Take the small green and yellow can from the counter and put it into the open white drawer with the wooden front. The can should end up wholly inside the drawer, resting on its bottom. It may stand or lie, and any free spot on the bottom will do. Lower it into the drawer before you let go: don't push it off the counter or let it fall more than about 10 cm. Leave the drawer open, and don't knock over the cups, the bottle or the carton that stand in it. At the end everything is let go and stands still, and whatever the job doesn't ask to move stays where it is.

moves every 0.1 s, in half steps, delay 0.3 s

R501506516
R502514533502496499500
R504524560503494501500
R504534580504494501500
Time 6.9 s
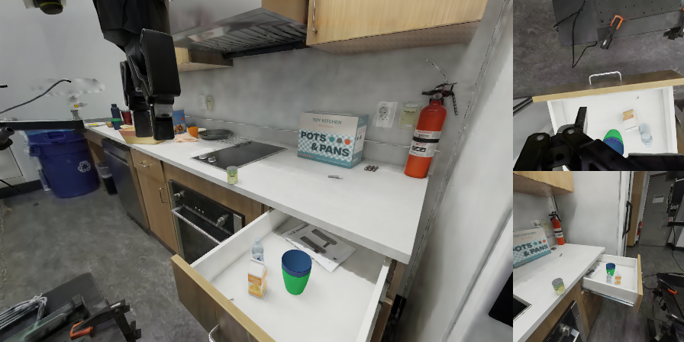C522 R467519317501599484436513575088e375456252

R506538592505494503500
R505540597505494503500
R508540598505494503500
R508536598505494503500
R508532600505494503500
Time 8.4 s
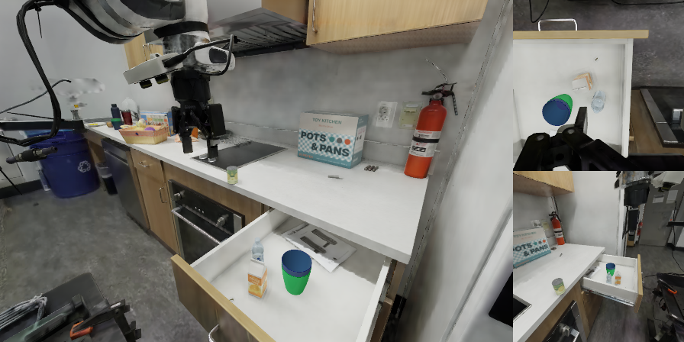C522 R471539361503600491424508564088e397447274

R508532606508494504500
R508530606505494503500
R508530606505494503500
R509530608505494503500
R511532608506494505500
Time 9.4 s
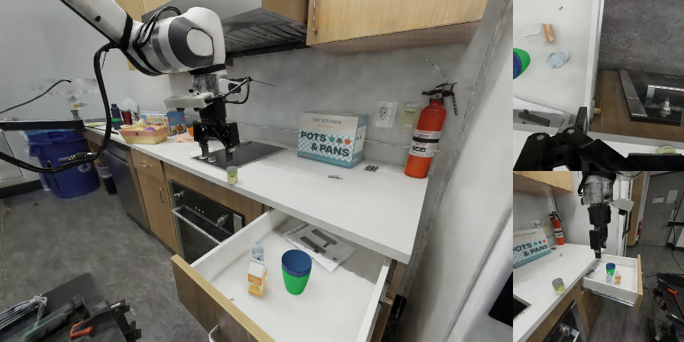C522 R473552395501600497417503556088e415449297

R513530607
R515530608
R515530608
R517530608
R519530605
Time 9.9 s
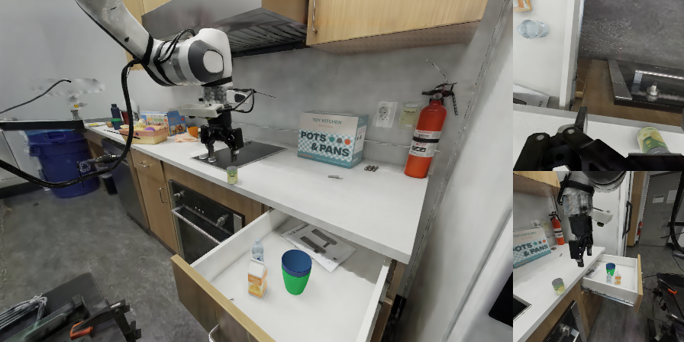C522 R473558412499600500415499553088e422455309

R516520577
R515516569
R515512560
R514508557
R512506544
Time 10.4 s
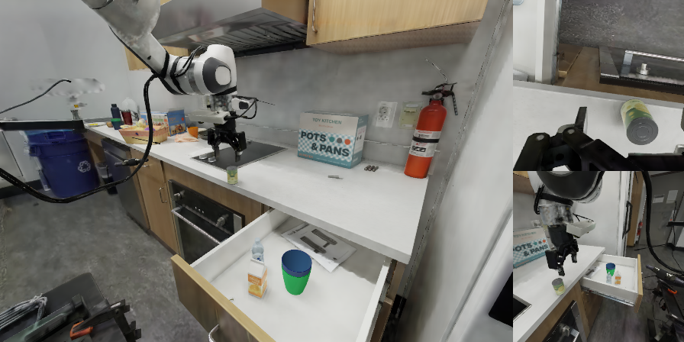C522 R475563428499600502415498553088e428463321

R510506539
R510506532
R509504529
R508504525
R507502523
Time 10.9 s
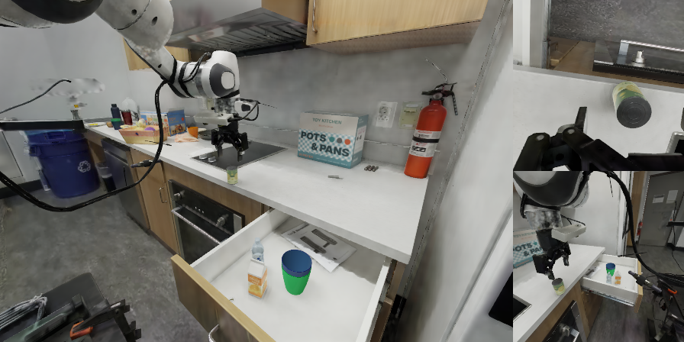C522 R476565436499600502415498553088e431469327

R507502521
R507502521
R507502517
R507500510
R506500506
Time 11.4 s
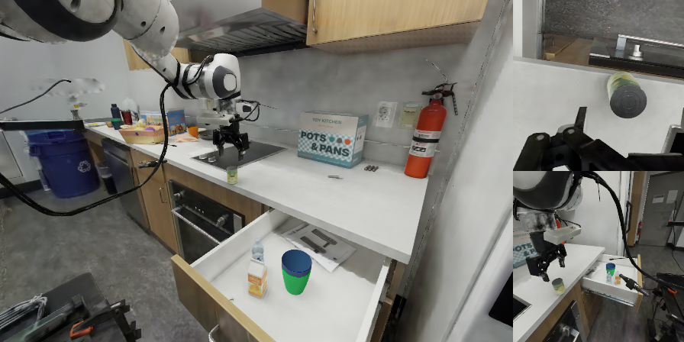C522 R476566441499600502415498553088e432472330

R507498502
R504496501
R504496499
R503496497
R504498499
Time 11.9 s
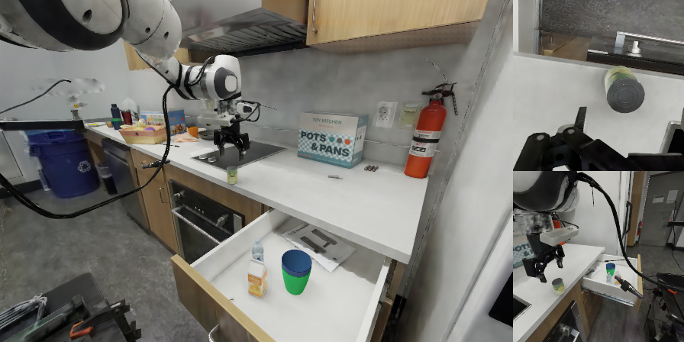C522 R476567442499600502415498553088e433474332

hold
hold
hold
hold
hold
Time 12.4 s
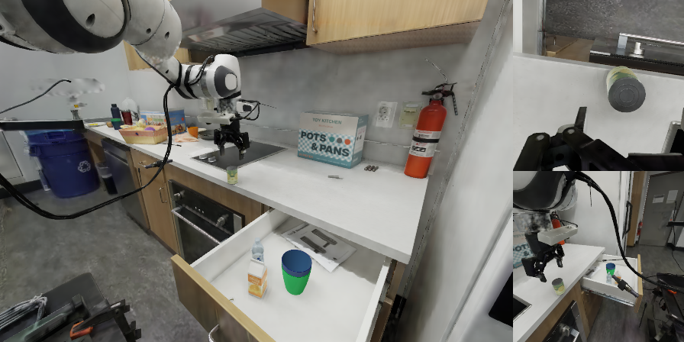C522 R477566442500600500415500553088e433475333

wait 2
R496514493
R493530490
R492554488
R492574488
R496578495
R499574498
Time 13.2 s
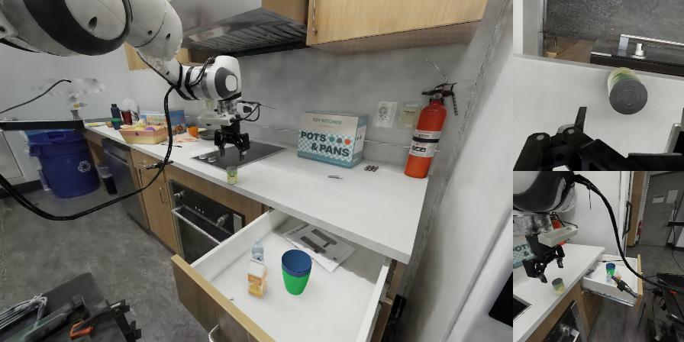C522 R476569441499600498415500553088e433476334

R500554500
R501538502
R501520502506500498460
R500508500506500498460
R500502500506500498460
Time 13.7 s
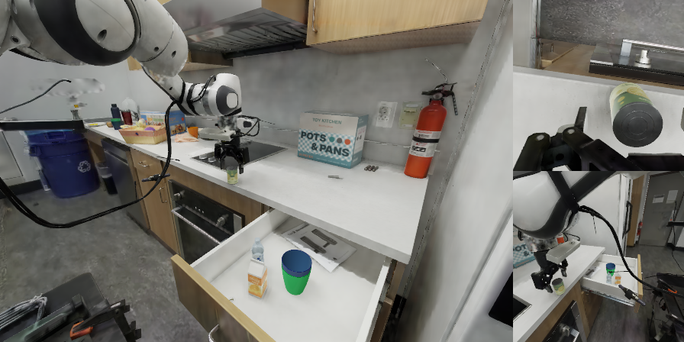C522 R476581441499600498415500553088e434478335

R499502498504500499460
R499502498504500499460
R499502498504500499460
R499502498504500499460
R496502495502500499460
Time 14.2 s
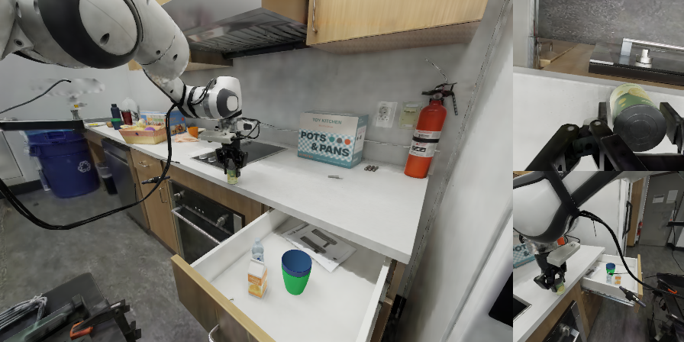C522 R476582441499600498415500553043e434479336

R496502493502500499460
R498502492500500500460
R498502492
R498504494
R499504496
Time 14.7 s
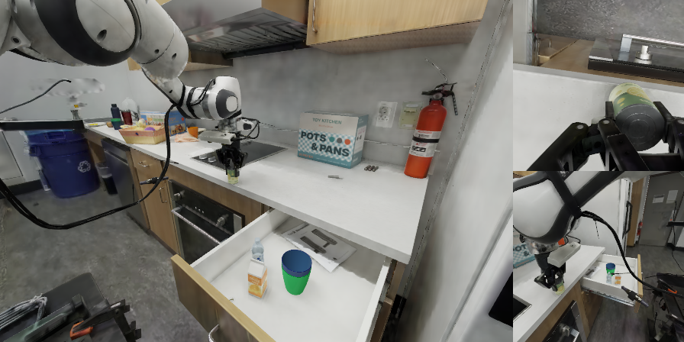C522 R476582441500600500415500553041e434478335

hold
R499490498
R499476498
R499452498
R499428498
R499420498
R498420501
